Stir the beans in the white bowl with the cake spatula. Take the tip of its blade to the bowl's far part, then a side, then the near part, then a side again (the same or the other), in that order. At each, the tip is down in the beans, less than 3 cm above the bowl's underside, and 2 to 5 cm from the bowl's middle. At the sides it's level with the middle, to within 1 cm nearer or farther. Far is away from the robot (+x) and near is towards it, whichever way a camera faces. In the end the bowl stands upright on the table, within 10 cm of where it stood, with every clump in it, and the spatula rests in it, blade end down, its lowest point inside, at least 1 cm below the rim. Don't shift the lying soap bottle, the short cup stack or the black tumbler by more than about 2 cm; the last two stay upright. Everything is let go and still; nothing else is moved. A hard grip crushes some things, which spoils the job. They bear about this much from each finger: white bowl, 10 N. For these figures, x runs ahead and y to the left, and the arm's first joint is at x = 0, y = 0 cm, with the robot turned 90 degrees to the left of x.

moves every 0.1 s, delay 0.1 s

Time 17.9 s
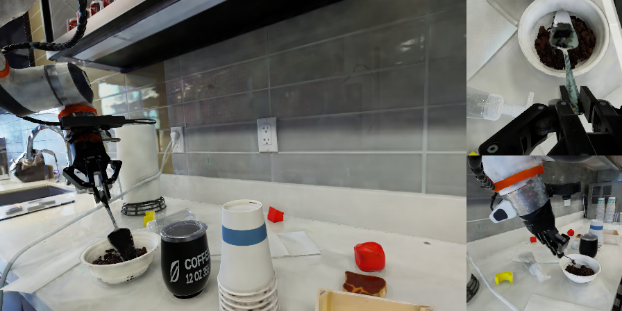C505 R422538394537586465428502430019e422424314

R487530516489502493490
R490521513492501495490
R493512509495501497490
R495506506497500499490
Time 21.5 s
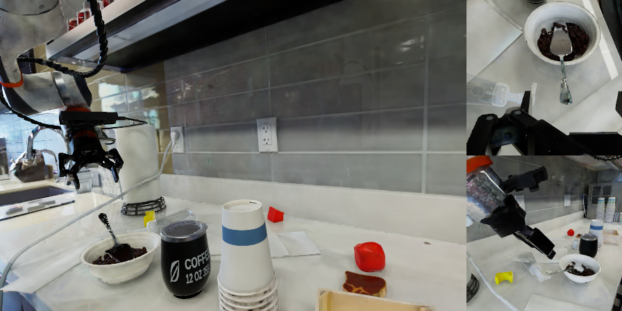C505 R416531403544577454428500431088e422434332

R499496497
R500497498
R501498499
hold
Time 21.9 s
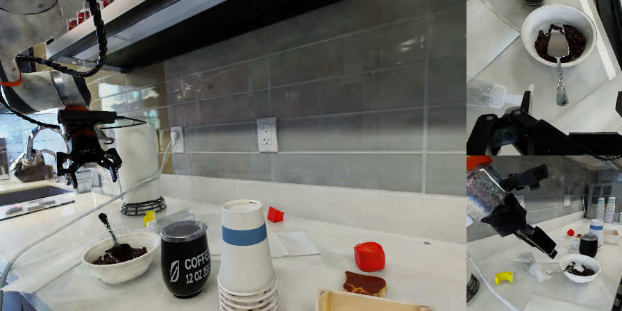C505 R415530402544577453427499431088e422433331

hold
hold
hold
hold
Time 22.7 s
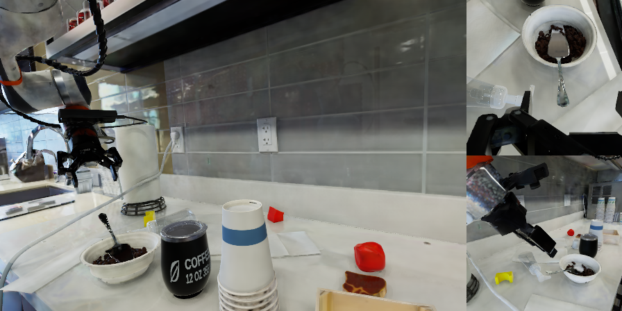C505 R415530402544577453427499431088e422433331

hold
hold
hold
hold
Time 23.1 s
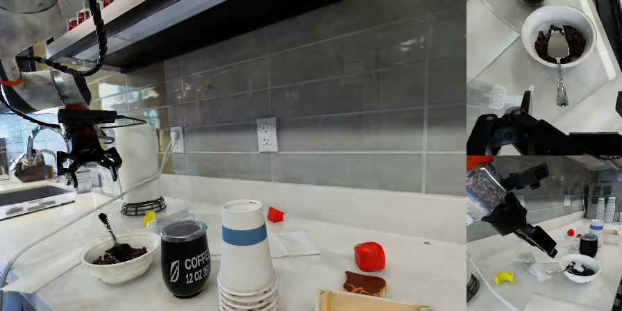C505 R415530402544576453427499431088e422433331

hold
hold
hold
hold
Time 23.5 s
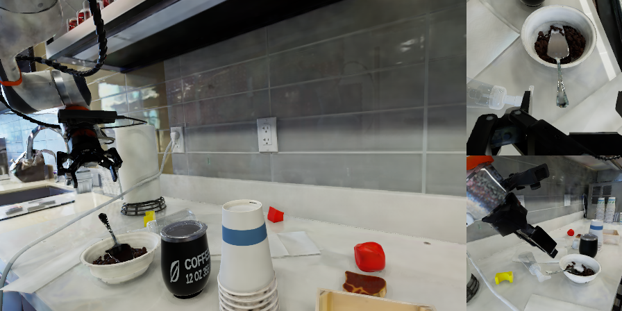C505 R415530402544576453427499431088e422433331

done
